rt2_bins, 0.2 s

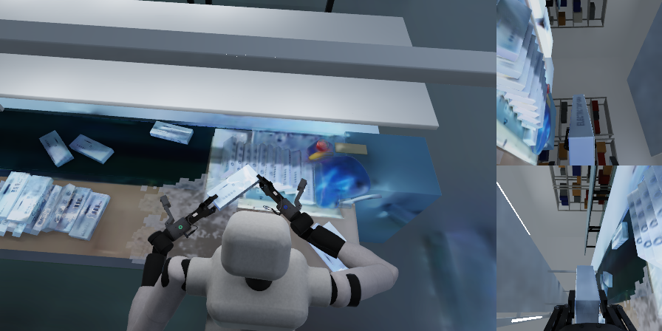R 463 16 228, 70 71 0, 0 0 -100, 29. L 343 186 228, 71 -71 0, 0 0 100, 70. Camera -182 27 1341, 54 3 -84, 8 -100 2

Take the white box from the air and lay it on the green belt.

0 128 128 127 128 128 128 255 128 128 128 128 128 128 144
